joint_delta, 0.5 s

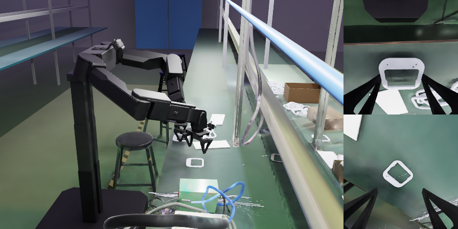R joints -70 36 89 -67 -75 13 73, 525 -243 85, 0 0 -100, 71 -70 0, 98. L joints 79 -5 -116 78 -35 -61 24, 428 13 30, 0 4 -100, 2 100 4, 87. Camera 560 -1766 809, -10 93 -34, 99 10 0

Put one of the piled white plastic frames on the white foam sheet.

R502499499504495503501502 L490492516496498493495493
